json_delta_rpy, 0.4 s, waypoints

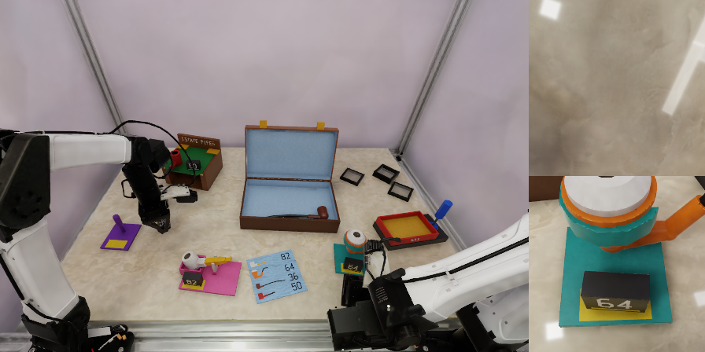R 125 -205 70, 79 -11 -61, -14 -99 0, 59. L 294 298 71, -7 -13 -99, -92 -37 12, 43. Camera -172 28 638, 76 -1 -65, -1 -100 1

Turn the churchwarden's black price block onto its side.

{"right": {"position": {"x": -0.1, "y": 0.0, "z": -0.2}, "rotation": {"roll": 0.1, "pitch": 0.0, "yaw": -0.1}, "grip": 0.66}, "left": {"position": {"x": 9.4, "y": -27.9, "z": -0.1}, "rotation": {"roll": -23.5, "pitch": -8.6, "yaw": -6.8}, "grip": 0.00}}
